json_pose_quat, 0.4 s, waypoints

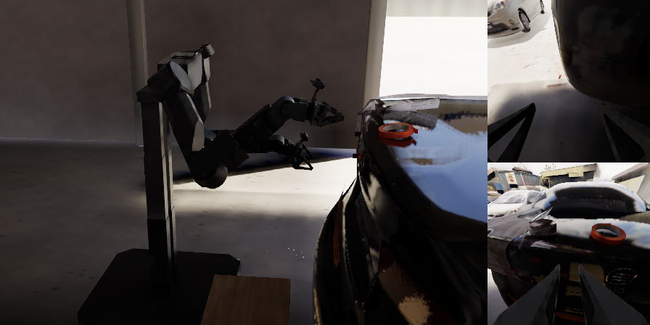R 692 -334 1124, 98 12 -18, 12 -99 0, 29. L 611 269 748, 85 8 -52, 2 -99 -13, 99. Base. Camera 601 -2054 1590, -11 93 -34, 99 12 0
{"right": {"position": [0.692, -0.334, 1.124], "rotation": [0.039, -0.767, -0.046, -0.639], "gripper": 0.029}, "left": {"position": [0.611, 0.269, 0.748], "rotation": [0.060, -0.870, 0.022, -0.488], "gripper": 0.099}, "base": [0.000, 0.000, 0.000]}

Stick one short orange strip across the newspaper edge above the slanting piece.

{"right": {"position": [0.683, -0.266, 1.057], "rotation": [0.105, -0.696, -0.109, -0.702], "gripper": 0.030}}
